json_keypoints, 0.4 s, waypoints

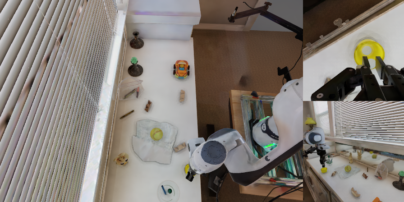R 407 227 71, 0 0 -100, 47 88 0, 18. Camera 580 365 989, 4 -45 -89, -100 -9 0
{"arm": {"points": [407.2, 227.4, 191.4, 398.0, 210.4, 71.4, 415.9, 243.8, 71.3]}}

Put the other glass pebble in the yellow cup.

{"arm": {"points": [404.4, 228.5, 172.4, 399.2, 219.3, 52.4, 408.7, 237.1, 52.3]}}
